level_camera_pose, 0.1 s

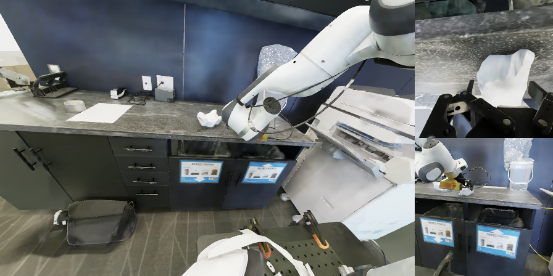R 270 337 696, 7 65 76, -100 1 8, 88. Camera 376, 7 54 84, 99 -12 0
R567584424507565576400501508088

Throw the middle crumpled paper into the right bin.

R567584424507564576400500509088
